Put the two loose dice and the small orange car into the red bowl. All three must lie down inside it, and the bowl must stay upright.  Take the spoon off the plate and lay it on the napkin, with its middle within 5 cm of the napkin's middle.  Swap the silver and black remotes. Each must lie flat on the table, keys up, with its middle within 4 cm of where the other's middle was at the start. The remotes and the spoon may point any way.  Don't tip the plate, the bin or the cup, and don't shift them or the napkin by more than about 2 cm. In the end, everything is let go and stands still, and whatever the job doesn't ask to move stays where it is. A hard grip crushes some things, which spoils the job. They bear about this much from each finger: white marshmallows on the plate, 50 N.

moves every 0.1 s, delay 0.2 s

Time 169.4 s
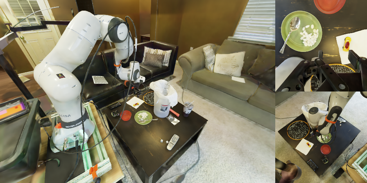C536 R492674469502600500441501581052e464519404

R499576555500503500500
R499568550
R501553541500502500500
R502540533
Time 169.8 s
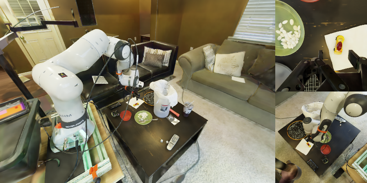C536 R489694482501600501442500581052e464540412

R504525523
R505513515
R504506509
R503502506
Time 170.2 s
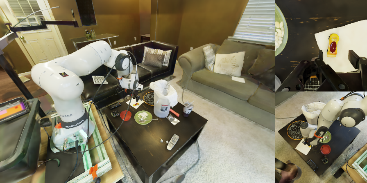C536 R489706491501600502442499582052e461556414

R501501504
R500501503
R499501502
R499501501
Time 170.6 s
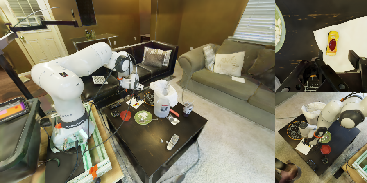C536 R490706492501600501443500582052e461558414

hold
hold
hold
hold
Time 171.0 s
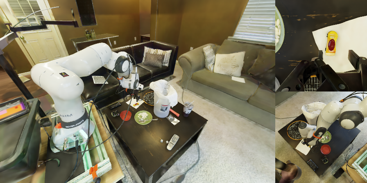C536 R489706492501600501443500582052e461559415

hold
R500511501500502500500
R500522502501505499500
R500535504501507498500
R501544506502508497500
R503544506502507496500
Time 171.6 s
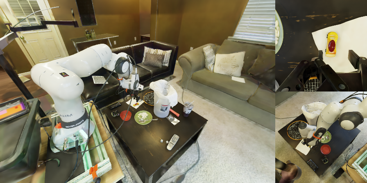C536 R489710492500600501446499584052e460563414

R505540507501505496500
R506530505501504497500
R506521504501503497500
R506512503501502497500
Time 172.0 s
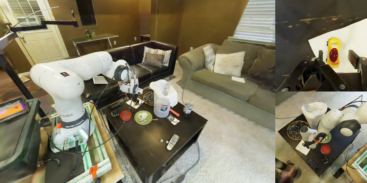C536 R488722492501600501449499586052e457574413

R505505503501502497500
R505502503
R504501502
R504500501
